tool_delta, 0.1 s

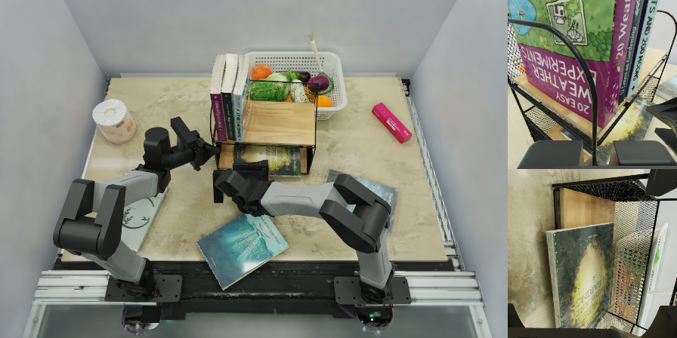R 35 880 487, 3 55 83, 1 -83 55, 48. L -116 845 530, 80 24 55, 57 -2 -82, 3. Camera 959, 0 87 49, 100 0 0

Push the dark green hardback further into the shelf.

R498498500500500499502 L500500500500500500497
